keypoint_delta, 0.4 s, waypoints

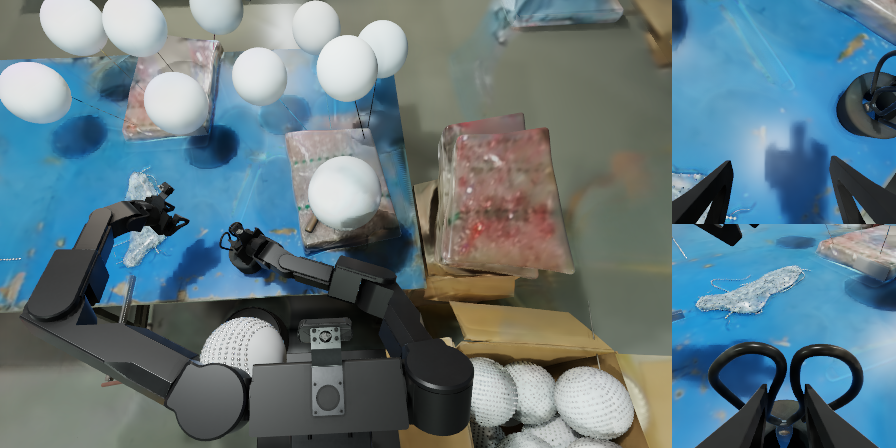R -328 1054 474, -78 37 49, 53 0 85, 26. L -484 985 519, 39 81 44, 75 0 -66, 67. Camera 1209, -1 90 44, 100 1 0

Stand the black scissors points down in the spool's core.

R501500501493501488507501511 L500500500504500497497500503
